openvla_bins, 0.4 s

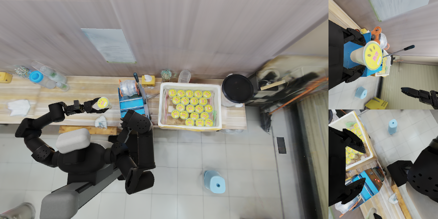R -173 103 909, 1 22 98, -89 -44 11, 92. L -464 -43 1067, 91 -19 36, 28 94 -21, 68. Camera 1456, -1 -22 -98

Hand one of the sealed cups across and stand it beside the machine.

128 128 128 128 128 128 255 112 113 157 127 124 112 145
